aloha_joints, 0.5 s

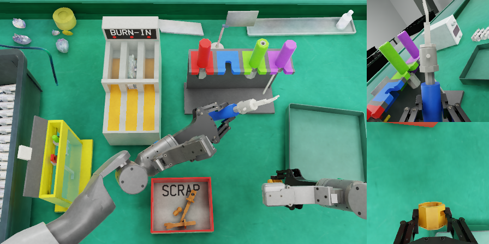R joints -11 70 -26 -120 -7 20 41, 290 -221 83, 26 37 -89, 96 3 29, 36. L joints -16 26 55 -89 -1 -12 -3, 441 -95 188, 56 -83 -2, -74 -48 -47, 26. Camera 155 24 838, 38 -3 -93, -2 -100 2
[-0.287, 0.458, 0.953, -1.552, -0.022, -0.215, -0.046, 0.36, -0.193, 1.228, -0.451, -2.091, -0.119, 0.345, 0.714, 0.49]

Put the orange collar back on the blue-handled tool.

[-0.288, 0.459, 0.954, -1.550, -0.023, -0.217, -0.046, 0.00, -0.478, 1.766, -0.453, -2.247, -0.260, 0.269, -0.059, 0.00]
